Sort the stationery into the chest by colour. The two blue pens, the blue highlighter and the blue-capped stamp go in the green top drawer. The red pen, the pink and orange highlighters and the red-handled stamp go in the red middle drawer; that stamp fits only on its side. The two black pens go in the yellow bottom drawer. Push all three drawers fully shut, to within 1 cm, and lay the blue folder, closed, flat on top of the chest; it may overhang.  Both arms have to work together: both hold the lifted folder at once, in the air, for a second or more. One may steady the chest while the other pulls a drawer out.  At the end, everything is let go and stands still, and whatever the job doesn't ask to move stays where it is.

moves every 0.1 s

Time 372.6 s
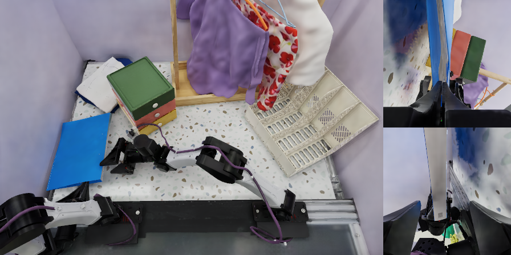C561 R419724332403525497525597494073 L408727317487519597472405515003

R500498500 L519500499497507500497
R500498500 L517501499497507499497
R500498500 L517501499497507499497
R499498500 L517500499497507499497
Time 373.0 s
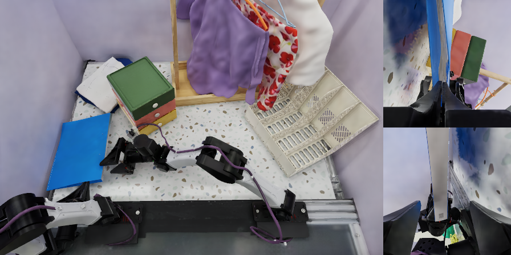C561 R419723332403525497525597494073 L408727317486519597473405515003

L517500499497507499497
L517501499498507498497
L515501500498507497497
L513501500499507497497
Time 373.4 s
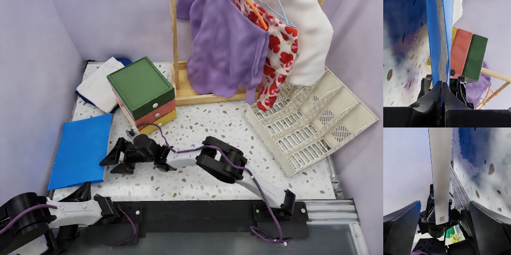C561 R419723332403525497525597494073 L410726317487520597474405516003

L510502500499506497497
L507502499499504498497
L505502499499503498497
L503501500
